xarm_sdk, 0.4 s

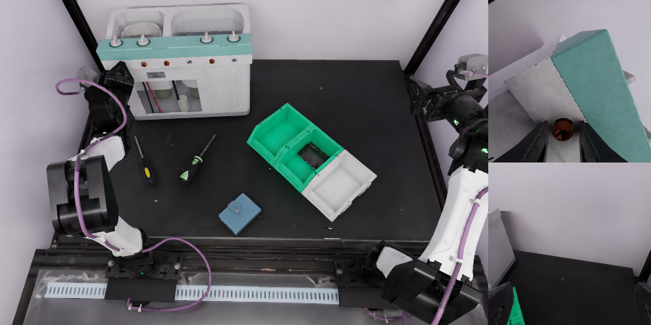R 335 -353 404, 95 26 -19, 26 -96 -1, 86. L 466 388 274, 100 9 -1, 5 -48 88, 22. Camera -176 22 955, 47 3 -88, 4 -100 -1
right.set_servo_cartesian([335.1, -352.9, 404.1, -176.5, -79.0, 11.8])
right.set_gripper_position(841)
left.set_servo_cartesian([466.3, 387.6, 273.6, 90.5, -28.6, 95.2])
left.set_gripper_position(215)

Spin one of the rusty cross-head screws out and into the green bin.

right.set_servo_cartesian([335.0, -352.9, 403.9, -176.0, -79.0, 11.4])
right.set_gripper_position(845)
left.set_servo_cartesian([465.3, 386.7, 272.7, 91.8, -80.8, 94.1])
left.set_gripper_position(202)
